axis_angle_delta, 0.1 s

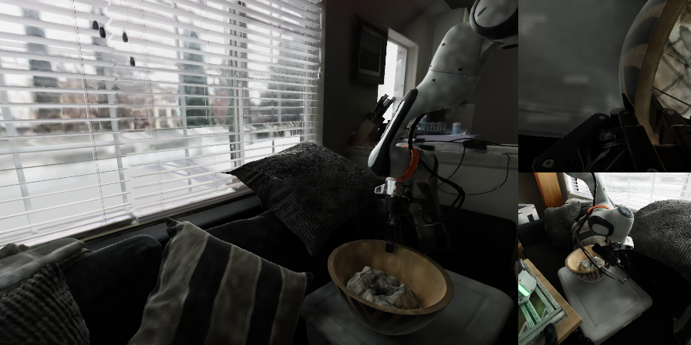R 422 -136 305, -1 33 -94, -10 94 33, 19. Camera 212 701 732, 67 -71 -21, -73 -68 -3

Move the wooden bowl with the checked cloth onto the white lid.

position: -2.2 1.9 -1.4; rotation: 0.82 0.57 0.00 3.1; gripper: 0.0
